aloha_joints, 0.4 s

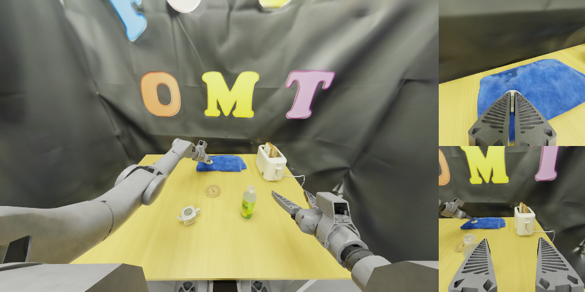R joints -144 3 9 -166 5 -23 6, 214 -257 234, 93 1 -36, 1 -100 0, 119. L joints 23 7 24 -47 -12 44 -15, 668 100 64, 66 -28 -70, -39 -92 1, 8. Base. Camera -118 26 648, 86 -1 -51, -1 -100 1
[0.399, 0.123, 0.412, -0.825, -0.202, 0.768, -0.266, 0.07, -2.515, 0.054, 0.154, -2.904, 0.092, -0.405, 0.106, 0.99, 0.000, 0.000, 0.000]

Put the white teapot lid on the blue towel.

[0.398, 0.124, 0.413, -0.835, -0.201, 0.782, -0.266, 0.06, -2.515, 0.054, 0.154, -2.904, 0.092, -0.405, 0.106, 0.99, 0.000, 0.000, 0.000]
